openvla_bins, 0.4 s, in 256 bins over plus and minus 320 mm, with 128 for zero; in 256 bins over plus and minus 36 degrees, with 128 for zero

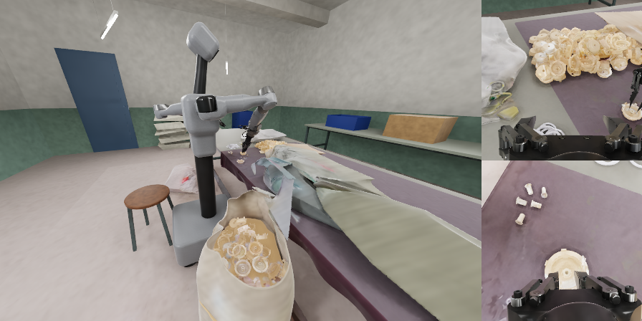R 26 -76 1385, -29 77 57, 66 -28 70, 20. L -158 -345 1506, 80 56 19, -1 34 -94, 88. Camera 471, 1 -93 -37

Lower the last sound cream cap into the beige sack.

128 128 128 128 128 128 16 128 128 128 128 128 128 255
